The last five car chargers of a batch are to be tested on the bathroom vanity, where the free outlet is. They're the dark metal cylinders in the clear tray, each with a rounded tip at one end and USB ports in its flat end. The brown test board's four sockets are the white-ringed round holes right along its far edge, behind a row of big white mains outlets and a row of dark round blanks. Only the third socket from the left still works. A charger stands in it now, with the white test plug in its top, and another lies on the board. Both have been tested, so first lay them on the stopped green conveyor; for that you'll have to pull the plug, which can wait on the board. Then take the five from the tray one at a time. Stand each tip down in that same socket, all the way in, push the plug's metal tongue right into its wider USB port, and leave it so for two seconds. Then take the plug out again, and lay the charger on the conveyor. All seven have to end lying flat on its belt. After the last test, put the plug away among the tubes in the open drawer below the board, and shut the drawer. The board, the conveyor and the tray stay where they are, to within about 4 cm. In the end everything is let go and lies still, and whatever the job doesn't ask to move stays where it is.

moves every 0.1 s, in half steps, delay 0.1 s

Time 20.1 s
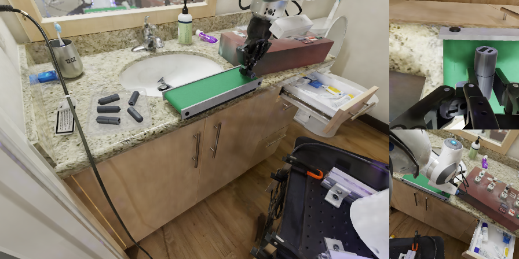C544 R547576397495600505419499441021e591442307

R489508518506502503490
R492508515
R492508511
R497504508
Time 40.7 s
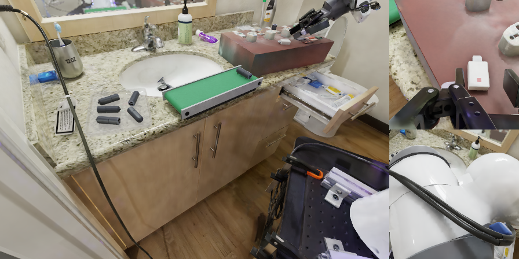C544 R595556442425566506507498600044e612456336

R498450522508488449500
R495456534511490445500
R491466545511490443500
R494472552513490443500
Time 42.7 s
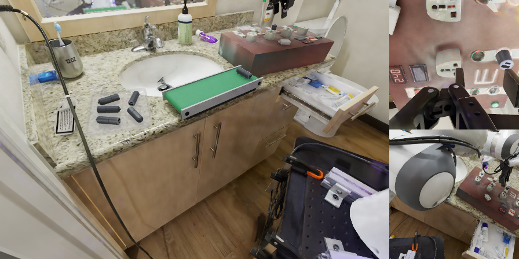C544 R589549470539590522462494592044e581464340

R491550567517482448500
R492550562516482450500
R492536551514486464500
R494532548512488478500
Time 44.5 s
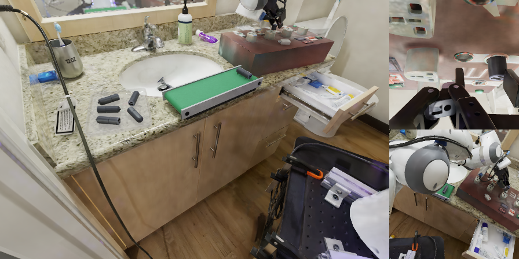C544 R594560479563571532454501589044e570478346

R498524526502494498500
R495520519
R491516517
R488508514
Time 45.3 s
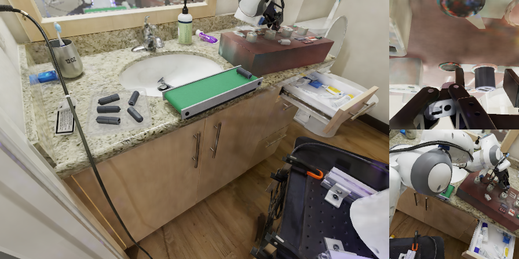C544 R593564483563569535451500587044e570481348

R503498496
R503500496
R501500496
R501500496
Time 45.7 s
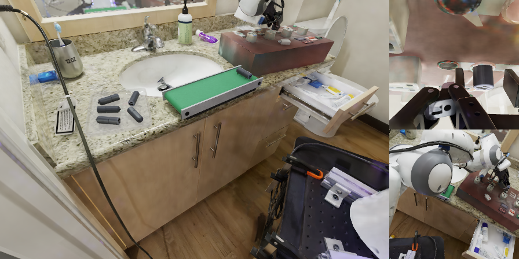C544 R593563484563569535451500587044e570481348

R499498496
R499498496
R501498496
R501498496
R501498496
R501498496500500500460
R501498496500500500460
R501498496500500500460
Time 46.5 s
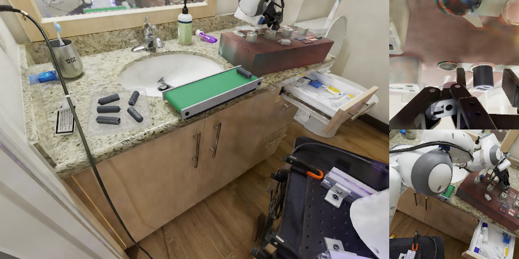C544 R593563484563570535451500587037e570481348

R501498496500500500468
R501500496500500500477
R501500494500500500480
R501500494500500500480
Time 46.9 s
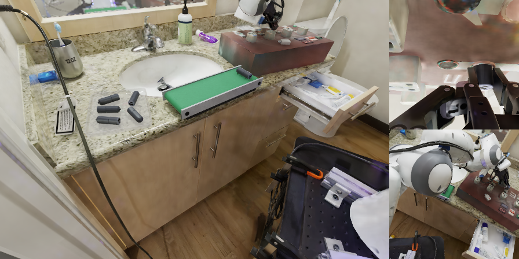C544 R593563484563569535451500587021e571481348

R501500496500500500480
R501502496
R501502496
R501502496
R501502496
R501490496
R501480496
R501468496
R501458496
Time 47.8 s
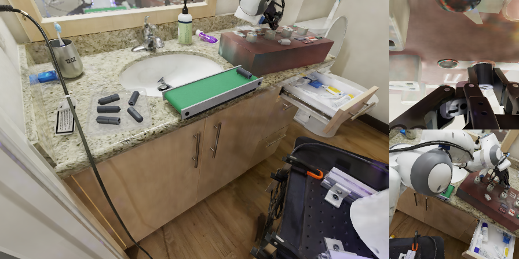C544 R593562484562570536451499587021e571480348

R501450496
R501444496
R497438493492496497490
R494434489488494498490
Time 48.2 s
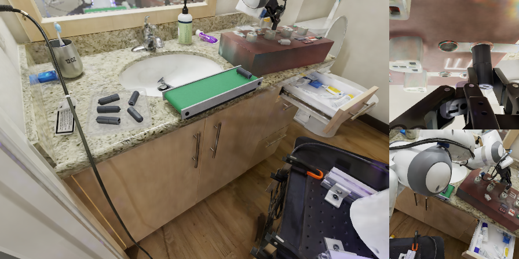C544 R593556483562570536451498587021e572477346

R485430477476484500490
R475428466467478503490
R464438450460472508490
R455450438456470511490
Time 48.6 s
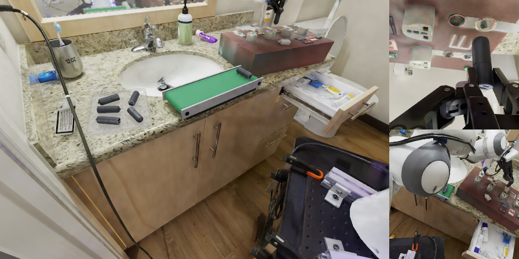C544 R591546480560572534445506583021e573472343

R451466429455470513490
R449478425455470513490
R448490423455468513490
R448496423455468513490
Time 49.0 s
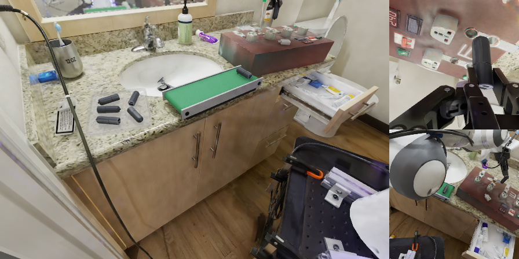C544 R584540470553580527433520572021e576464337

R450500423455468515490
R452502423455470515490
R453504426455470513490
R453506426455470513490
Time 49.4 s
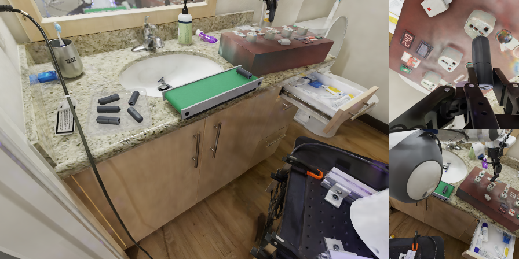C544 R575540458546587517422530555021e578459333

R451508427455468513490
R451510429455470515490
R450512431457470515490
R452514433457470515490
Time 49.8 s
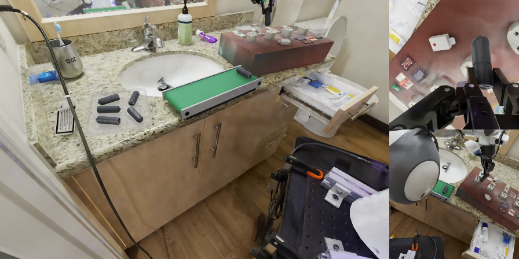C544 R567541445541591504414537535021e579457331

R452516433457470515490
R452516433457470515490
R452518435457470515490
R451518437457470515490
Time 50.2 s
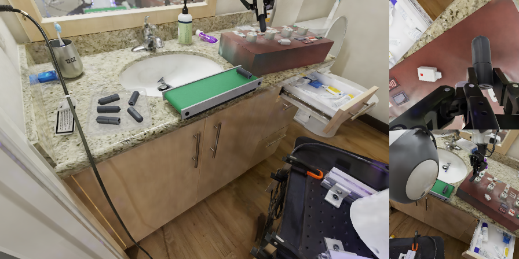C544 R560544433537592491409538513021e578457330

R451520439457472515490
R450522443457472515490
R448528447457472515490
R447534451457472515490
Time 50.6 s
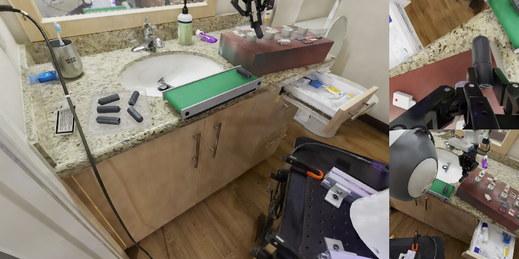C544 R553547420536590477407535491021e577457330

R447538455455472515490
R446542459455472515490
R445544463455474515490
R445548465455474515490
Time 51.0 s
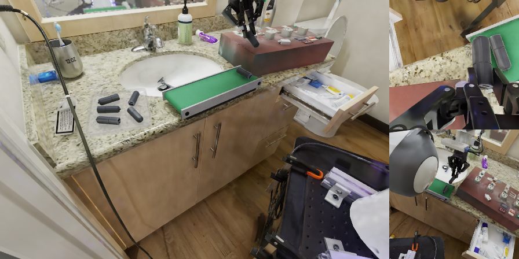C544 R546551408537586464409527470021e574460331

R447554467455474515490
R448560469455474517490
R455566479457476515490
R461568488461478516490
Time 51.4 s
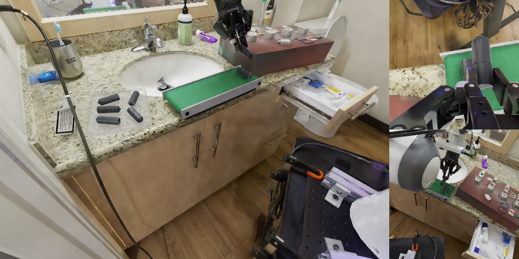C544 R539558398541578453414516451021e570466335

R469556501469486513490
R476548510476492512490
R479542517480496511490
R483536519486500510490
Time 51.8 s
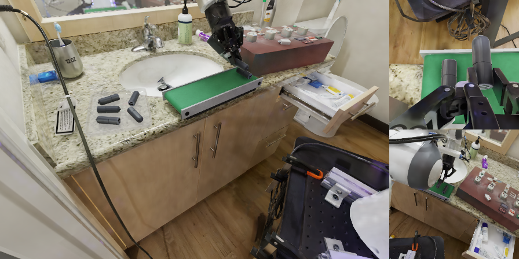C544 R537566394544573448419507441021e567472339

R484536522490502511490
R487534520492504509490
R486532522492506509490
R486530524494506509490
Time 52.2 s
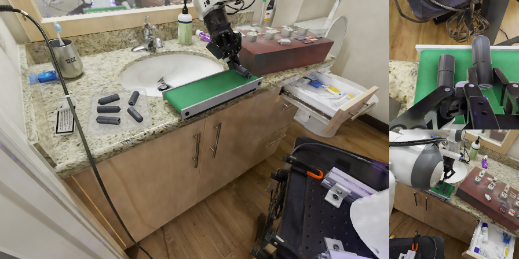C544 R536569394545571446420505440021e566475341

R486532524494506509490
R484534524496506510490
R484534524496506510490
R484530526496504512490
